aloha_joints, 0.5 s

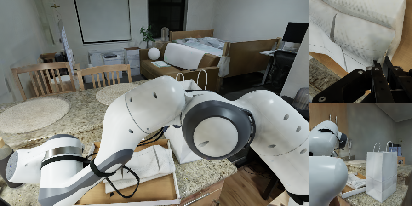R joints 35 48 22 -78 -52 91 83, 527 390 63, 26 -64 -72, 28 77 -58, 10. Camera 18 434 649, 76 -43 -49, -49 -87 0
[0.613, 0.834, 0.381, -1.354, -0.914, 1.594, 1.444, 0.11]

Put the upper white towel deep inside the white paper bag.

[0.524, 0.660, 0.435, -1.518, -0.883, 1.660, 1.459, 0.00]
